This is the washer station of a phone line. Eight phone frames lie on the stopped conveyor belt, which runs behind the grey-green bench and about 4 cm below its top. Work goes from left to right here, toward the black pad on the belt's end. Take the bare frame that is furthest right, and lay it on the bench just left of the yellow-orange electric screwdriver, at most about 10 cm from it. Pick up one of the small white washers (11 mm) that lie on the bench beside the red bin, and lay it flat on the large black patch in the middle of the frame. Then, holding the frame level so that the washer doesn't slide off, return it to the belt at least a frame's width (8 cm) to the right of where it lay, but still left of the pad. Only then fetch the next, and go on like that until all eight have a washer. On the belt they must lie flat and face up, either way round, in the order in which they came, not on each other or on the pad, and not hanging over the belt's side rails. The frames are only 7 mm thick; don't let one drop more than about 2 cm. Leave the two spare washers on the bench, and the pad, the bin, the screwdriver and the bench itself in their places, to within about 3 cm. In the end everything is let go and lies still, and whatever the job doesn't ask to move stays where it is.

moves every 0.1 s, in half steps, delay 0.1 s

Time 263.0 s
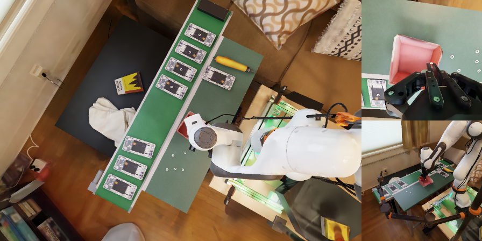C584 R523752257500600502459501409009e609607243

R545498580
R549500590
R541500578
R542504581
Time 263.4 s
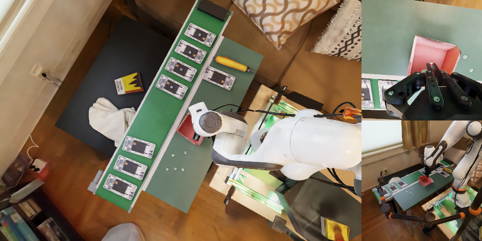C584 R528752268500600501459501409009e610607244

R542506583
R544510592500496500491
R537510578
R536514580
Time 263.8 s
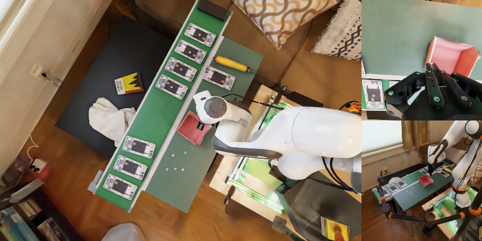C584 R533753279501600500458501409009e610607246

R535520582
R537524592
R532522578
R531522582
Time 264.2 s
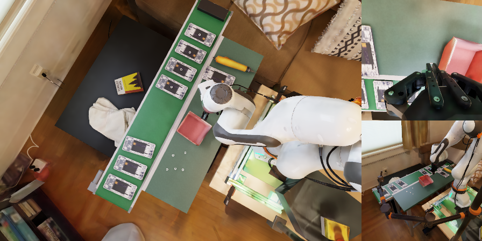C584 R538754290501600500458500409009e609607249

R527524585
R529526595
R524522581
R525526584
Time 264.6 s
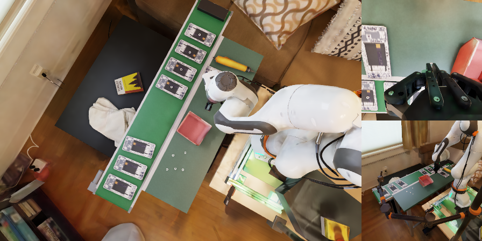C584 R542757301500600500458500409009e606607253

R526528587
R529532595
R524528581
R526532582
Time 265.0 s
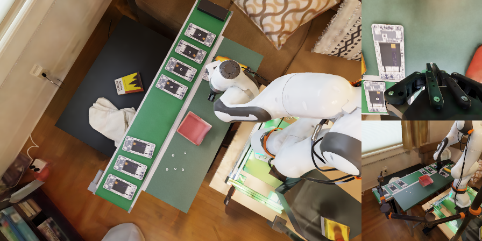C584 R546760312501600500459501409009e601608258

R525534584
R527538591499498502491
R522532578
R521542575
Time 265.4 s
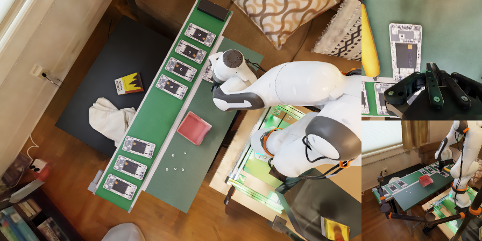C584 R550764323501600500459501409009e596610265

R518548567
R516550562
R516550558
R511540544
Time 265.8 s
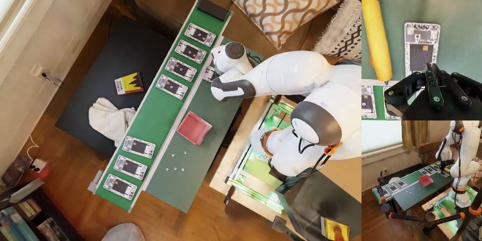C584 R553769332502600500459501409009e591614272

R502534529
R497530516
R495524506
R496522498
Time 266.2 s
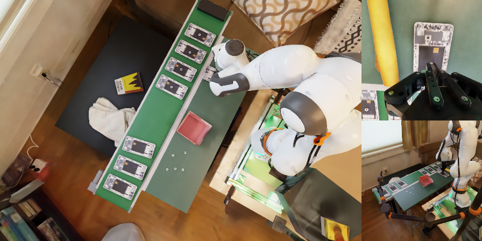C584 R555774336502600500459501409009e587617277

R498514499
R497508501
R498504504
R498502504
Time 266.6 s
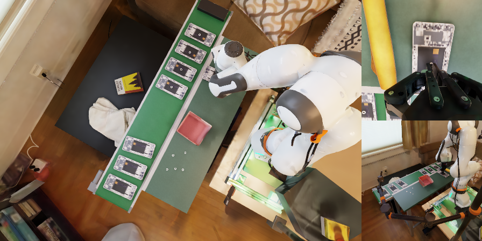C584 R555776335503600500459501409009e586618278

R498502504499500506540
R498502504499500506540
R499502502500500504540
R501502503501500503540
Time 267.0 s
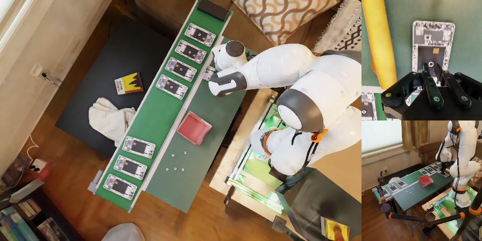C584 R555776336501600500459500409026e586618278

R500502500500500500540
R499504497500500500540
R499504497500500500539
R499506497500500500529
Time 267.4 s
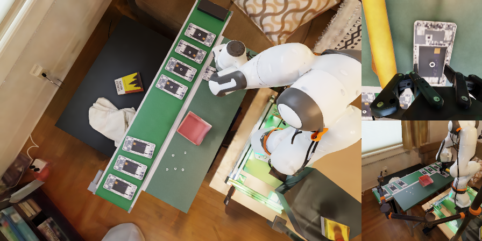C584 R555776336500600500459500409065e586618279

R501508498500500500519
R502510501500500500509
R504512500
R507514499
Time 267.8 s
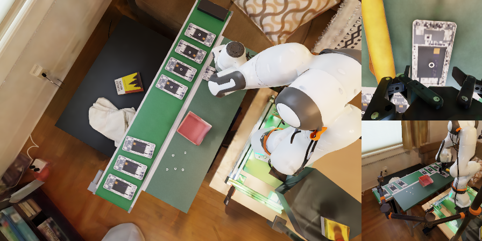C584 R554777336500600500459500409089e586618280

R507510499
R504506500
R503502499
hold
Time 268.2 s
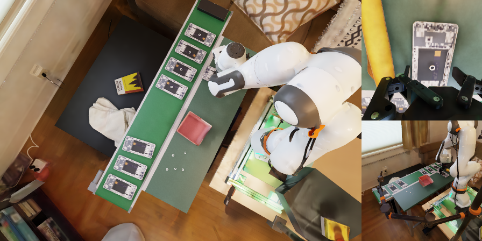C584 R555779335500600500459500409089e585619281

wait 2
R504502500
R507506499
R507510499
R505514498
R503512497
R502508496
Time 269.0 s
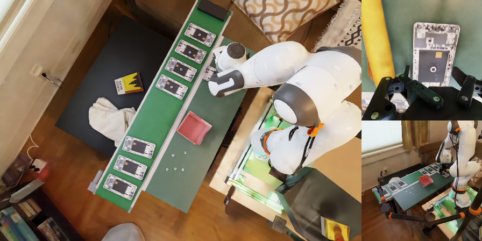C584 R556780336500600500459500409089e585620282

R501504498
hold
hold
R500500500500500500460
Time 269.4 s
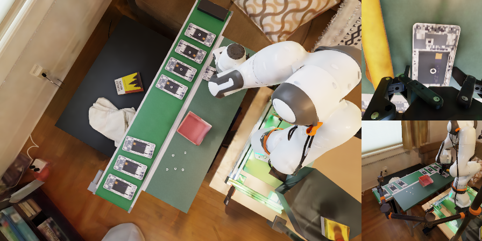C584 R556781335500600500459500409089e584620282

R500500500500500500460
R500498500500500500460
R501498498500500500460
R501484498500500500460
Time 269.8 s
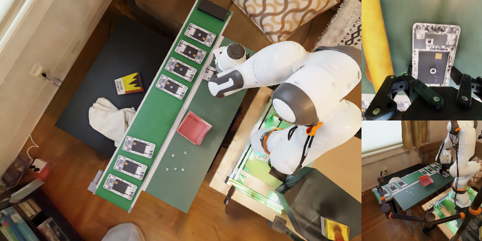C584 R556781335500600500459500409080e584620282

R501468498500500500460
R501450498
R501432498
R478434481
